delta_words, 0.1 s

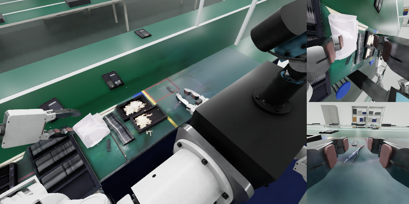R 194 794 747, -58 12 80, 81 0 59, 65. L -424 692 446, 51 67 54, 45 -75 49, 102. Camera 832, -1 76 64, 100 1 0

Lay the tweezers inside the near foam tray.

R right 0 open 1 L left 1 up 6 away 1 tipaway 0 close 1
